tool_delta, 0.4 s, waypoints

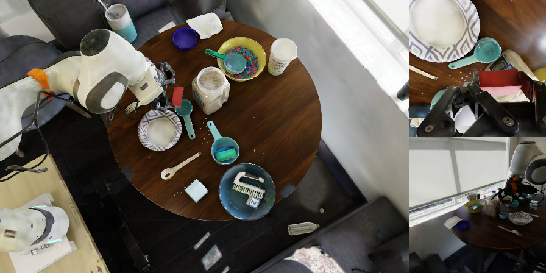R -98 830 388, 37 93 8, 21 -17 96, 61. Camera 968, 0 96 29, 100 0 0

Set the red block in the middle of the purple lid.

R572673536486486438460
